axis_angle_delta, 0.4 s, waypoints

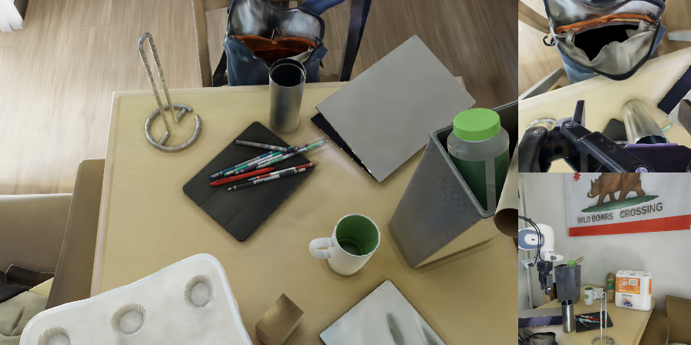R 482 36 320, -6 0 -100, 12 99 -1, 88. Camera 1281 112 974, -45 -6 -89, -14 99 0

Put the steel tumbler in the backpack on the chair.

position: 14.6 4.8 -9.2; rotation: -0.04 -0.15 -0.99 20.0
